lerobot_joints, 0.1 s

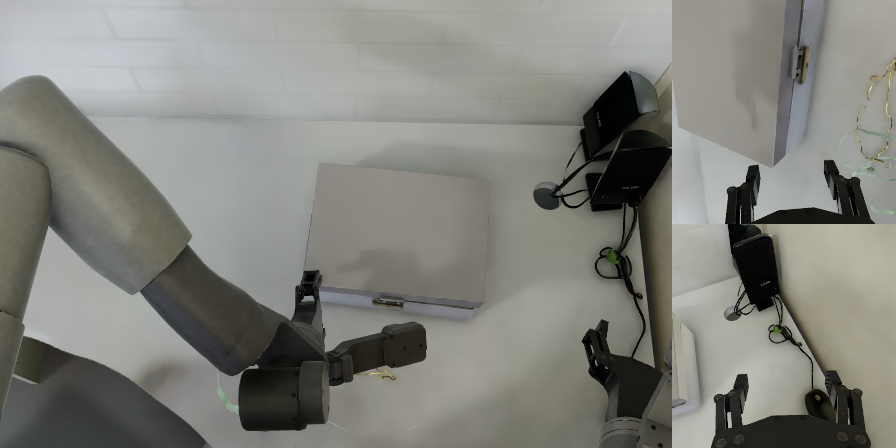R joints -8 20 -2 -124 29 60 -12, 467 -223 213, 80 11 -59, 14 -99 0, 72. L joints -84 25 121 -119 -125 37 80, 340 111 116, 49 17 -86, -71 -49 -50, 62. Camera 156 -27 1119, 27 16 -95, 51 -86 0
{"right_j1.pos": -8.2, "right_j2.pos": 19.7, "right_j3.pos": -2.2, "right_j4.pos": -124.5, "right_j5.pos": 29.3, "right_j6.pos": 60.1, "right_j7.pos": -11.9, "right_grip.pos": 100, "left_j1.pos": -84.3, "left_j2.pos": 24.9, "left_j3.pos": 121.4, "left_j4.pos": -119.1, "left_j5.pos": -124.8, "left_j6.pos": 37.2, "left_j7.pos": 79.6, "left_grip.pos": 85}

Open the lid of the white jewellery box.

{"right_j1.pos": -8.2, "right_j2.pos": 19.7, "right_j3.pos": -2.2, "right_j4.pos": -124.5, "right_j5.pos": 29.3, "right_j6.pos": 60.1, "right_j7.pos": -11.9, "right_grip.pos": 100, "left_j1.pos": -89.2, "left_j2.pos": 15.3, "left_j3.pos": 129.4, "left_j4.pos": -116.0, "left_j5.pos": -126.9, "left_j6.pos": 32.4, "left_j7.pos": 79.4, "left_grip.pos": 85}
